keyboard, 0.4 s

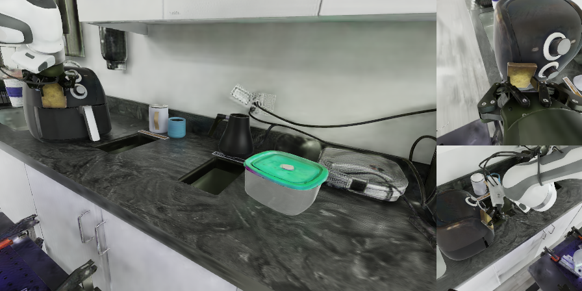R -580 136 786, -40 75 53, 79 -1 62, 60. Camera 336, 3 35 94, 100 -8 0

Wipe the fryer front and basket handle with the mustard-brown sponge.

> a18 r40 w14 k9 l7 x40
